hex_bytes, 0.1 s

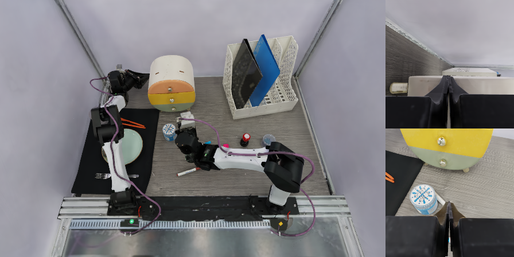R -63 783 456, -25 22 94, 97 -2 26, 0. L -268 832 810, 51 15 85, 21 -98 4, 0. Camera 963, -3 87 50, 100 3 0

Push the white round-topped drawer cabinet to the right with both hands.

800800800800800800FFF78E7D184F8197307EFFFF
